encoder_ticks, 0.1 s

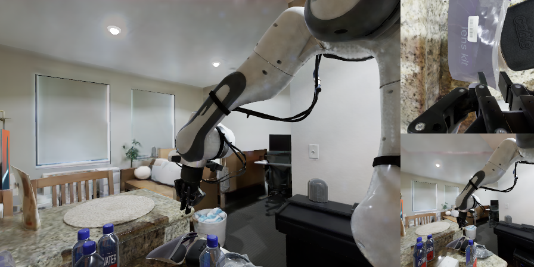R joints -25 0 21 -134 2 150 -99, 570 -38 198, 26 0 -97, -96 -7 -26, 22. Camera 42 414 458, 70 -71 1, -71 -70 -1
1764,2049,2285,521,2075,3752,924,22

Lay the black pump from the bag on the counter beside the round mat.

1767,2011,2296,451,2084,3827,1113,44
